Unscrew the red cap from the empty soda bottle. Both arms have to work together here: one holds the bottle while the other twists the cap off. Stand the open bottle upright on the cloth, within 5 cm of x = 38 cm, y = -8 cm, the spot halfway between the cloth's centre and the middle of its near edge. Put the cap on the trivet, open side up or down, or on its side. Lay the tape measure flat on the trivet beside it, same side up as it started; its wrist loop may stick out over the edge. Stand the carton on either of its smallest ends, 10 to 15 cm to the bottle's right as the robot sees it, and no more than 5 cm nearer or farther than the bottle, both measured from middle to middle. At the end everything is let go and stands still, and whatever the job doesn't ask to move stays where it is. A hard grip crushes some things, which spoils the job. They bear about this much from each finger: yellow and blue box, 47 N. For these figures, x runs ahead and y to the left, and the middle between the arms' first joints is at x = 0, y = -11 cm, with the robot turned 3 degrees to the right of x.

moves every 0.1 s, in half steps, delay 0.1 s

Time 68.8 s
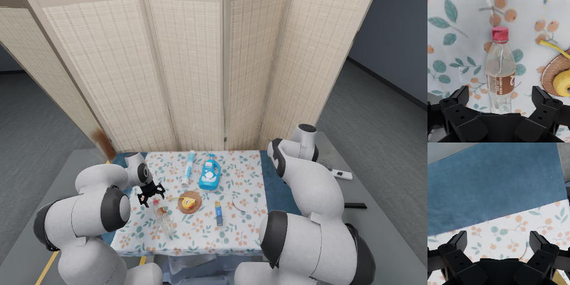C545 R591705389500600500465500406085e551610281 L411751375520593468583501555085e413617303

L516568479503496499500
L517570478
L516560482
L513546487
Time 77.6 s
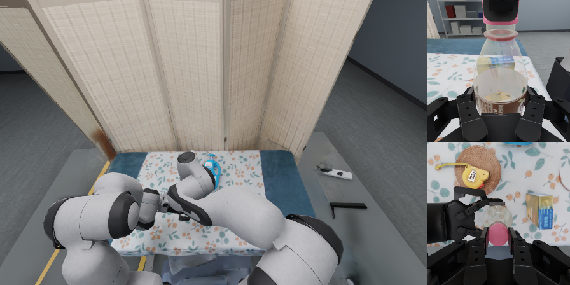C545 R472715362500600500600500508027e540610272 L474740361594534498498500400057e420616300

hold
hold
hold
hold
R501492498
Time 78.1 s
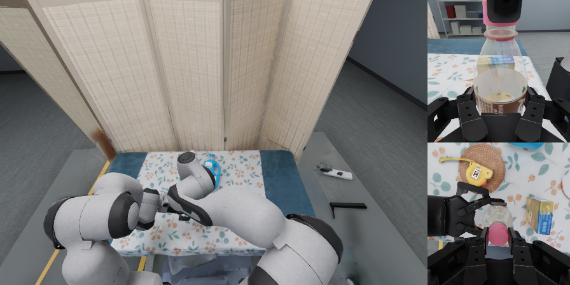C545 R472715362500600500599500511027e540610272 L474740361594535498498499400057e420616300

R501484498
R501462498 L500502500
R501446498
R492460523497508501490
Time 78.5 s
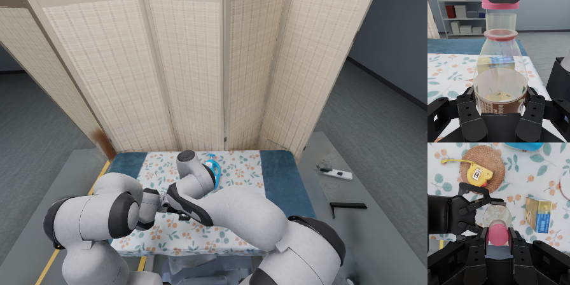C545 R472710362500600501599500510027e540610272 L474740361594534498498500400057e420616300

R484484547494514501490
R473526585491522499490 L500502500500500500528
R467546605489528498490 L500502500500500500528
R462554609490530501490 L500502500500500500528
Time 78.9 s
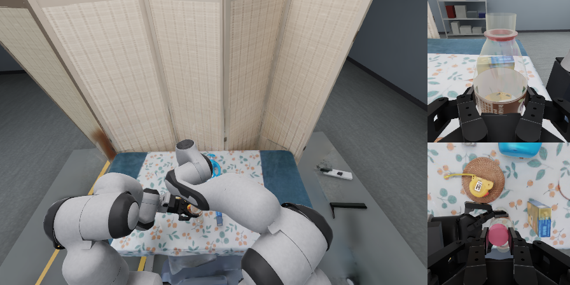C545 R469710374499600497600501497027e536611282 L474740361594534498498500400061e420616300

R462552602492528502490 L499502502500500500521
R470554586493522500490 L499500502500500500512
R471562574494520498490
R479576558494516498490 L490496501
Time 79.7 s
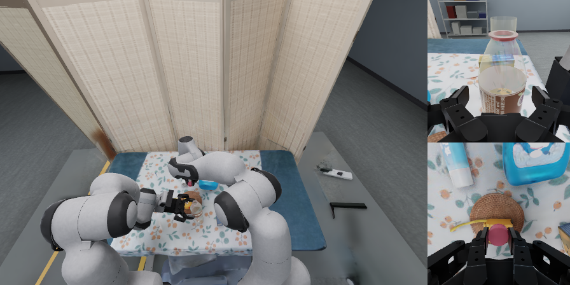C545 R459741402496599488595500470027e523628320 L469738362594534498498500400085e418615299

R498604503 L415454492
R499600502 L414452489
R498594503 L414450489
R496566502 L439464491
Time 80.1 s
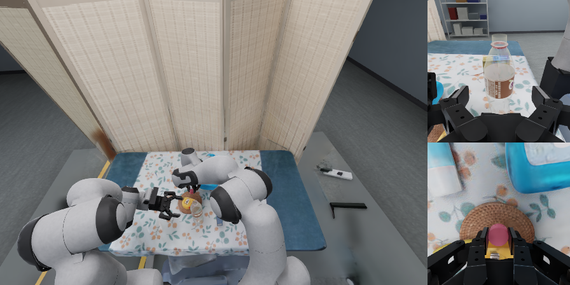C545 R459763402496599488595500470027e520635327 L451729361594534499499500400085e414613292

R496540502 L461476494
R498514503 L491494496
R499506502 L497498498
R499504502
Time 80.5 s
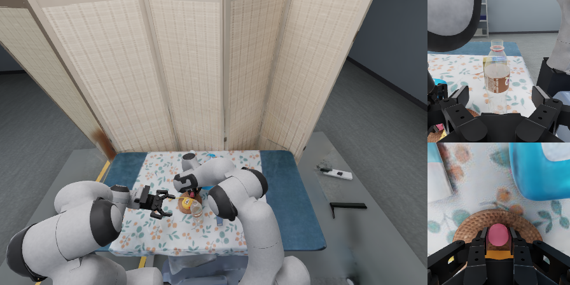C545 R459771402496599488595500470027e518640331 L444725360594534498498500400085e413612288

hold
hold
hold
hold
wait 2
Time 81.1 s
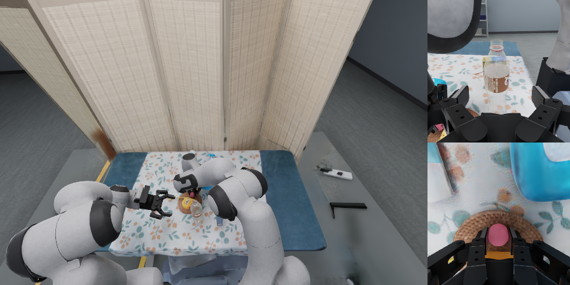C545 R459771402496599489595501470027e518640331 L444725360594534498498500400085e413612288

hold
R500500500498500499519
R500500500498500499519
R500498500498500499519
R500498500500500500513
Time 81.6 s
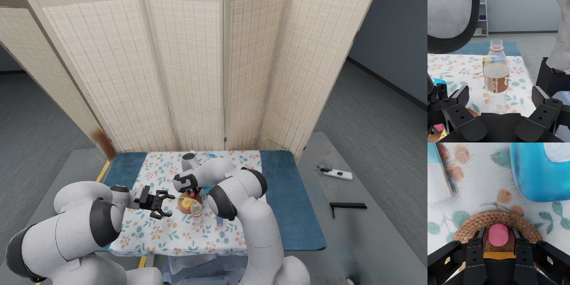C545 R459771402496599488595500470038e518640331 L444725360594534498498500400085e413612288

R501488498
R501480498
R501450498
R499430497
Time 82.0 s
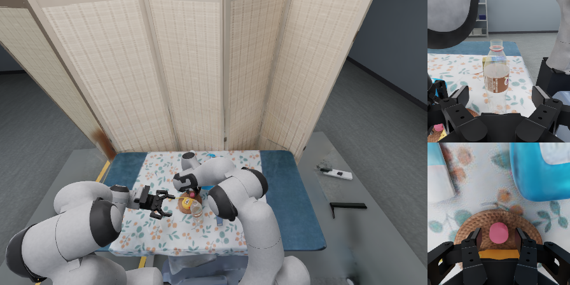C545 R459768403496599489595500470046e519638330 L444725360594534498498500400085e413612288

R501406496
R501396496
R502398497
R499402497
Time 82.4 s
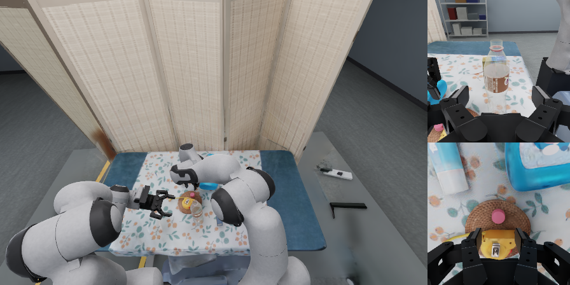C545 R459749403497599489595500470046e522631323 L444725360594534498498500400085e413612288

R499432497
R499458497
R499488497
hold
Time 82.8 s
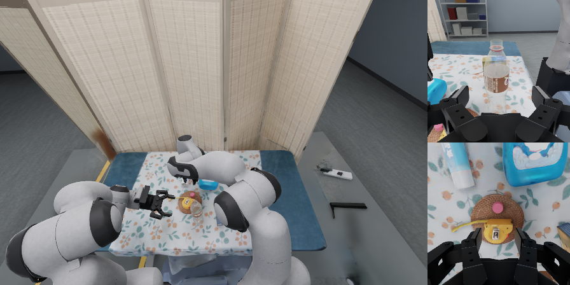C545 R459736402497599489595500470046e524627319 L444725360594534498498500400085e413612288

hold
hold
hold
hold
hold
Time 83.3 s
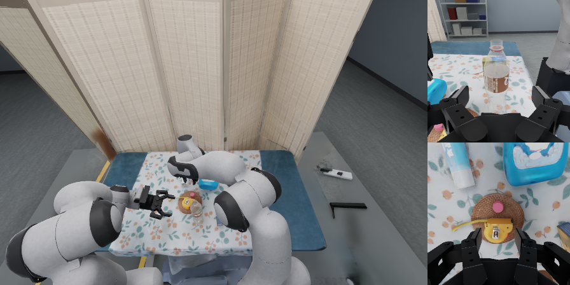C545 R459736402496599488595500470046e524627319 L444725360594534498498500400085e413612288

hold
hold
hold
hold
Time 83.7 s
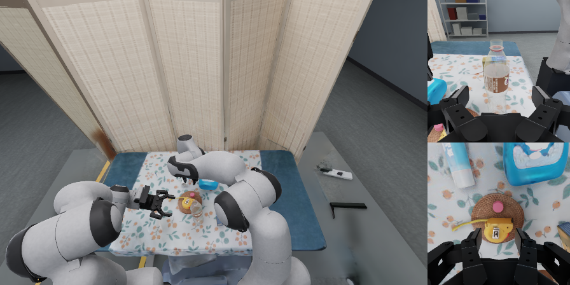C545 R459736402496599488595500470046e524627319 L444725360594534498498500400085e413612288

hold
hold
hold
hold
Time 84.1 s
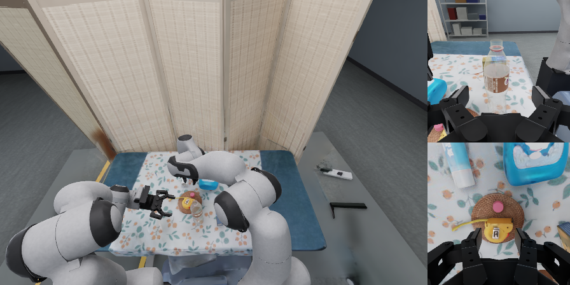C545 R459736402496599488595500470046e524627319 L444725360594534498498500400085e413612288

hold
hold
hold
hold
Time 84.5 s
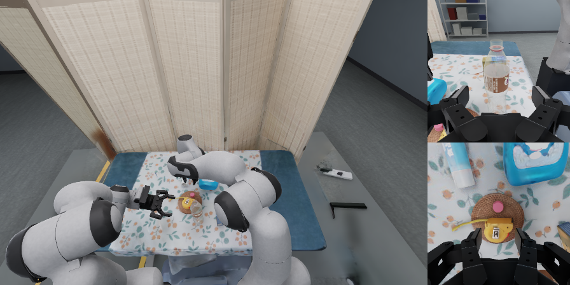C545 R459736402496599488595500470046e524627319 L444725360594534498498500400085e413612288

done
